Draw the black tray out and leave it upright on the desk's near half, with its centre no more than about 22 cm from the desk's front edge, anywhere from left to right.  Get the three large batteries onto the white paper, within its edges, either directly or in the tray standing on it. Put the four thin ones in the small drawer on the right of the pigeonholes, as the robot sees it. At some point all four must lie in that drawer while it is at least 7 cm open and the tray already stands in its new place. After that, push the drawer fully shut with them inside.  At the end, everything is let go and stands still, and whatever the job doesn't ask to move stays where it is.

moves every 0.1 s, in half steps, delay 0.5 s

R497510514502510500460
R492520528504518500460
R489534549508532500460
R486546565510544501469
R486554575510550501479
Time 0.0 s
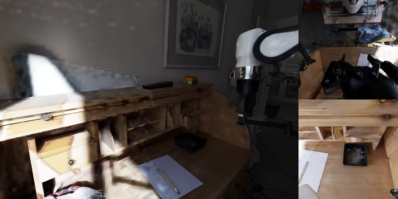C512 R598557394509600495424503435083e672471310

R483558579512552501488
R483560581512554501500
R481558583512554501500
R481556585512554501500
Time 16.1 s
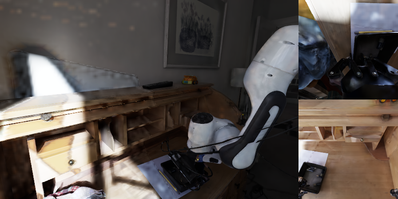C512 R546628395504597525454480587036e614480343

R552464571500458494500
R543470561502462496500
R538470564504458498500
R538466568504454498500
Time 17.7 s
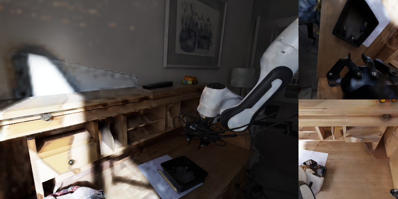C512 R555602426491595531413477544045e632473347

R523474557512464493500
R526472568515462491500
R526472574517458489500
R519480557515466491500
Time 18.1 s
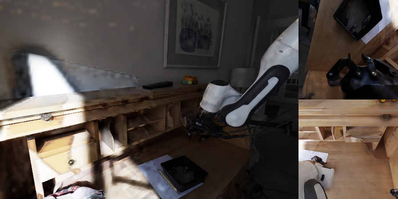C512 R558599435487593534406477526045e634473349

R520480565517464489500
R520480571519458487500
R521476583521454485500
R525472594525452483500
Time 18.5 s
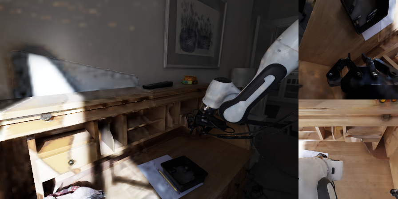C512 R561595444484591537403479509045e635473350

R527472596527450482500
R525472596527450480500
R525474594527450478500
R521474589525454477500
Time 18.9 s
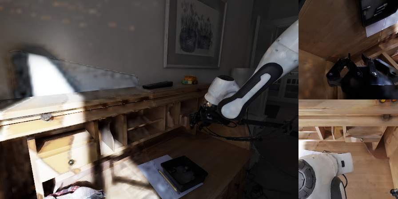C512 R565590454480589542402484488045e636473352

R514482567521464483500
R511484559519470485500
R509488551517472485500
R509488549515474485500
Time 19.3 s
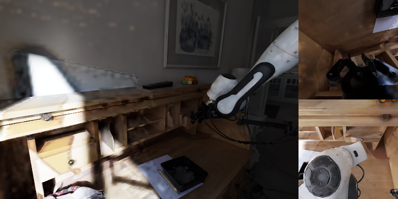C512 R569586466477585547406493467045e636474355

R509488545515476487500
R508490537513482491500
R506492530510484493500
R507494526508486492500
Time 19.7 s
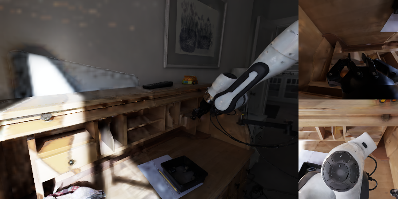C512 R572583477475582552414506450045e637476360

R507494526508486492500
R506492528509486490500
R508492529511486491500
R507494524508486492500
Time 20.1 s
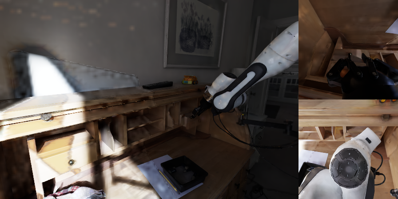C512 R574581482474580554419513443045e637477362

R505496518506488494500
R505498514506492494500
R503498512504494496500
R503500510504494496500
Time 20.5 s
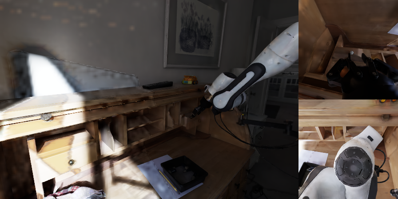C512 R574580485474579555422516440045e638477364

R503498510504494496500
R504500508504496496500
R502500506
hold
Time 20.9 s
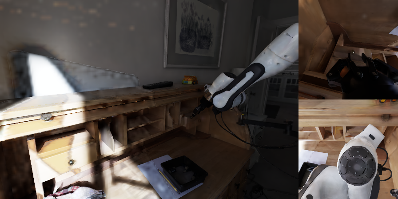C512 R575580486473578556424518438045e638478365

hold
hold
hold
hold
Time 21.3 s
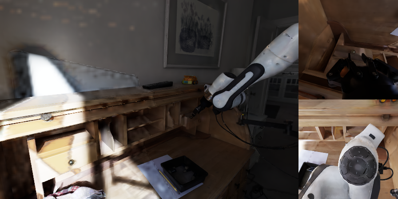C512 R575580487473578557425520437045e638478365

hold
hold
hold
hold
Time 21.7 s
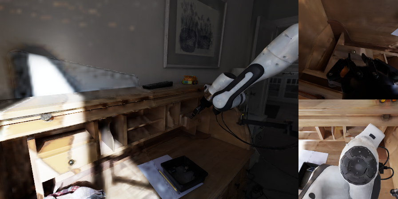C512 R575580488473578557426521437045e638478366

hold
R499514510
R497528522
R494542532
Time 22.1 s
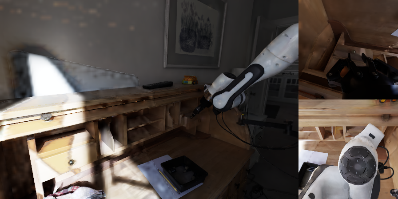C512 R575580488473578557426522436045e638478365

R492550542
R490550543
R490546543
R492530534
R495516522
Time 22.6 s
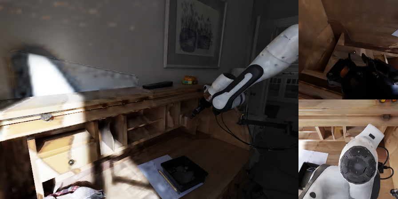C512 R575581488474578557426522436045e637479367

R497504514
R500498508
R502496506
R502498504
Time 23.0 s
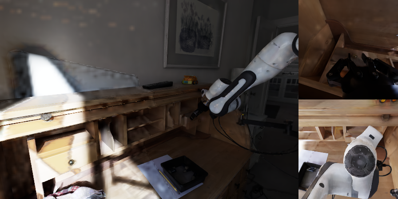C512 R574588493474578557426522436045e634483372

R502500502498500502460
R500502500498500502460
R498502498498500502460
R498502498498498500467
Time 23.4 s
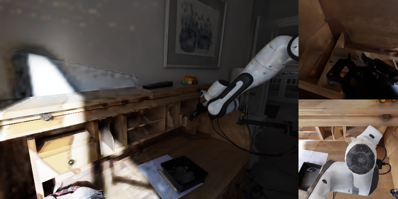C512 R573590495474578557426522436045e634485375

R502502500500500500476
R504502502500500498478
R504502502500500498478
R504502502500500498478
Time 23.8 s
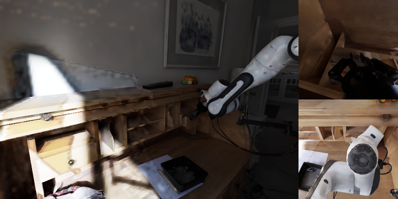C512 R573589495473578557425521437028e634485375

hold
hold
hold
hold
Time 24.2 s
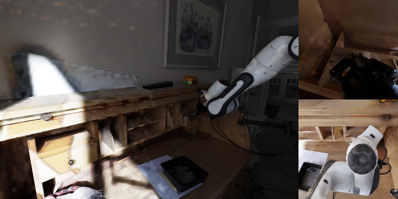C512 R573589495473578557426520436022e635485375

R519502483
R536502464
R555502441
R573502420
R571502422
R573502420
R568502424
R560502435
R553502441
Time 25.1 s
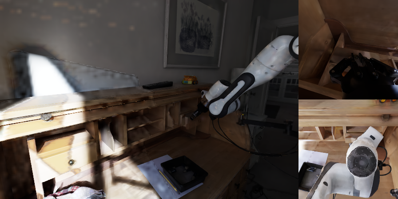C512 R574589494473577557426521436022e635485374

R549502447
R543502456
R540502458
R538502460
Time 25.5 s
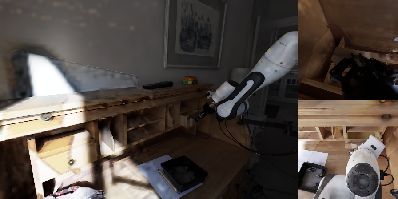C512 R581589486473577558426521436022e638480369

R538502460
R538502460
R538502460
R538502460
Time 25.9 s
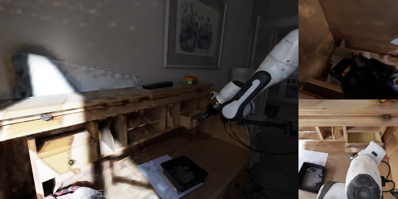C512 R584589482473577557426521436022e641478367

R536502462
R532502468
R528502472
R525502475
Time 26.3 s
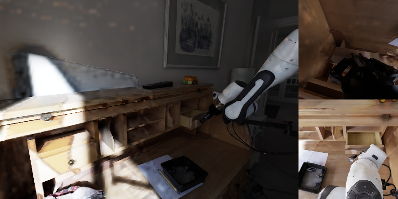C512 R586589479473577557426521436022e642477365

R523502477
R523502477
R521502479
R517502485
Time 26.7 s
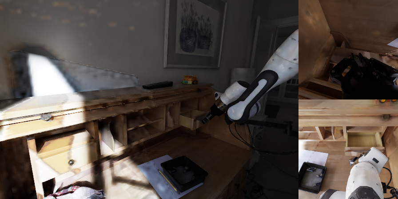C512 R588589477473577557426521436022e643476364

R511502491
R506502498
hold
hold
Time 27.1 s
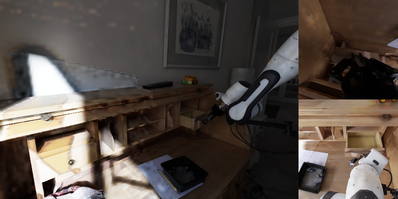C512 R589589476473577557426521436022e644476363

hold
hold
hold
hold
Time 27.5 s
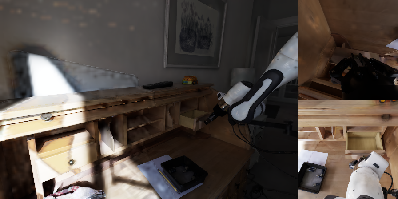C512 R591589474473578557426521436022e645475361

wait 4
R502502502498502502520
R502502502498502502520
R502502502500502500520
R492496504500500500513
R476490503
R470488502
R474488503
R484490505
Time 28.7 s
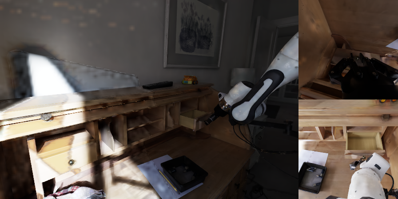C512 R592590474473578557425521437029e645475362

R496494506
R504500504
R506502502
R506504502
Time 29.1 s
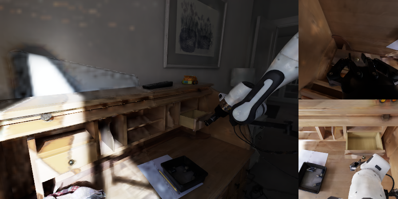C512 R592590474474578557425521437042e645475362

R515506477498502502480
R525508453496504504480
R510512436487514511483
R492510427479524517492
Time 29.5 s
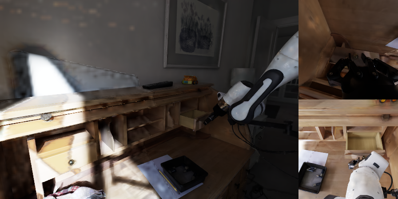C512 R590589474473578557426521436042e645475362

R472508428475530521500
R464506430471534522500
R462506436469538522500
R463510438469540522500
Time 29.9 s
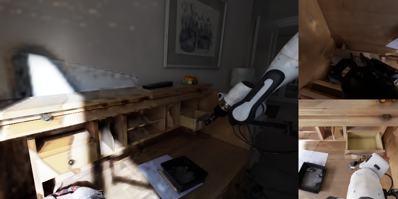C512 R592591472473579556424519438026e645475361

R465512440469542520500
R465512440469542518500
R463514440469544516500
R459512442469544516500
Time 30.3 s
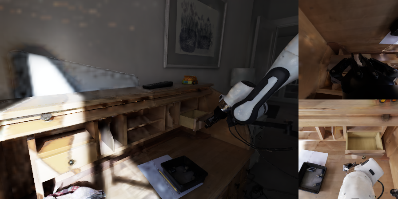C512 R587592463473583549414502448022e646473358

R455512443471546514500
R455514449471546512500
R455516453471546510500
R456518457471546508500
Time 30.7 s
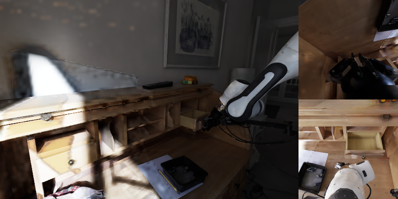C512 R581594456473587542407488465022e645472355

R456522459471548508500
R454526461474548507500
R452534463474548505500
R450540465474548505500
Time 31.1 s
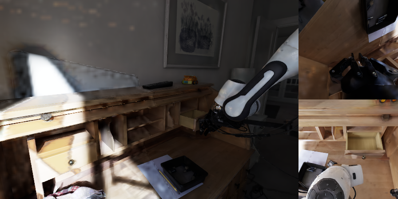C512 R573597446475592532403476493022e643472353

R448542467474548503500
R446544467474548501500
R446546467476550499500
R444546467478550499500
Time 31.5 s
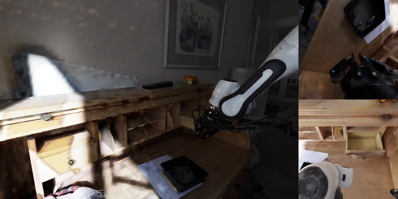C512 R568598440478594525405474517022e642472352

R444546467478550497500
R444546467478550495500
R444546469480552493500
R446544471482550493500
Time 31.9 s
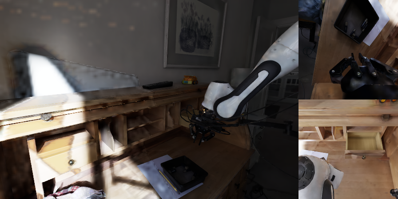C512 R561603434483597517413477544022e639473355

R457538480486536495500
R463536482490530495500
R469532486490528493500
R471530486492526494500
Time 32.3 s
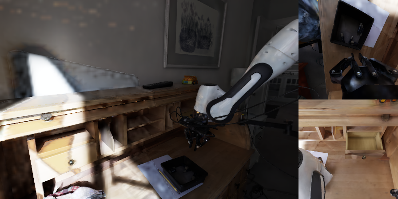C512 R553608427489599509430486570022e634476359

R471528486492522496500
R474524491494516498500
R478524493496514498500
R480522493496514496500
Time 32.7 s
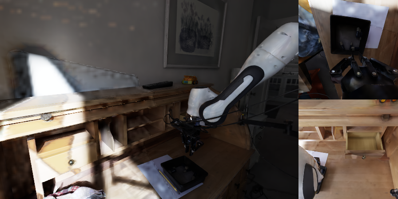C512 R547612423493600505445493583022e629479362

R480522491494514496500
R477522489494514496500
R478522491496510498500
R482520493496506498500
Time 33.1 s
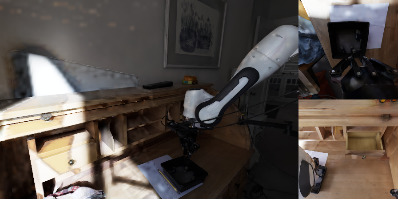C512 R545614421496600502455496589022e626481363

R488518495
R490516499
R492514500
R492514500
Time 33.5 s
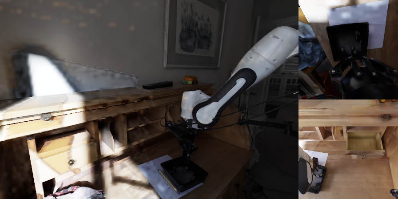C512 R543615420498600501461498592022e625482364

R492512498
R494510498
R496504500
R498500500
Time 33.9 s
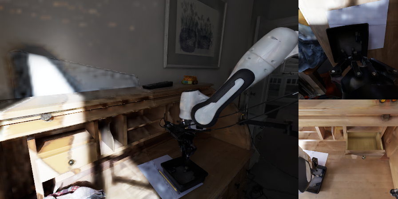C512 R542616419499600500463499593022e624483364

hold
hold
hold
hold
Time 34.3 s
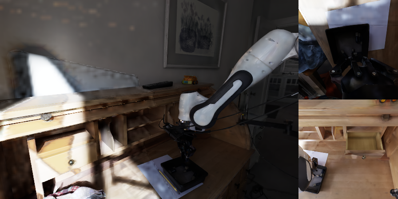C512 R541617419499600499463500593022e623484365

R502524494500502500500
R503548490500506500500
R503564490
R498572494
R498564500
R498552502
R496538504504498504500
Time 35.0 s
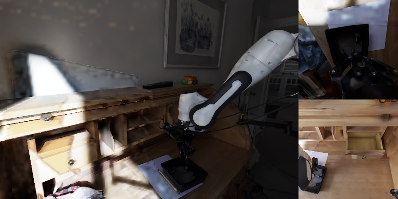C512 R541618419499600499463500593022e622484365

R494530504506498504500
R494524504506498504500
R494522504504500504500
R494520504
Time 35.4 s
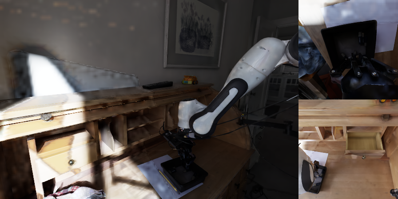C512 R542626418501600498465502594022e619487368

R496518504
R494516506504498504500
R494514504504498504500
R492510504504498504500
